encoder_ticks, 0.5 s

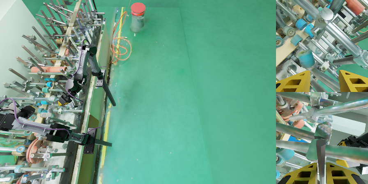R joints 79 78 52 12 30 -96, 165 88 1150, 65 73 -21, -3 30 95, 6. L joints -11 95 109 -75 35 23, 341 146 1194, 28 -65 -71, -73 -62 28, 31. Camera -406 389 2034, 1 -42 -91, -100 -2 0
2945,2930,2643,2179,2387,957,6,1924,3127,3289,1192,2451,2306,31

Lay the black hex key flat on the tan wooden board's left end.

2880,2870,2583,2397,2349,950,0,1902,3091,3307,1208,2566,2116,32
